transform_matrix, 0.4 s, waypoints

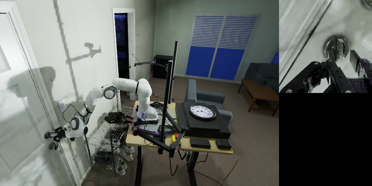R 813 342 14, 97 5 -22, -16 82 -54, 34. Camera -85 1192 1012, 9 -86 -50, -99 -11 1
matrix: -0.158 -0.162 0.974 0.813 -0.564 0.824 0.046 0.342 -0.810 -0.542 -0.222 0.014; gripper: 0.034

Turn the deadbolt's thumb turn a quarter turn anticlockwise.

matrix: -0.166 -0.148 0.975 0.834 -0.557 0.830 0.032 0.347 -0.814 -0.538 -0.220 0.008; gripper: 0.033
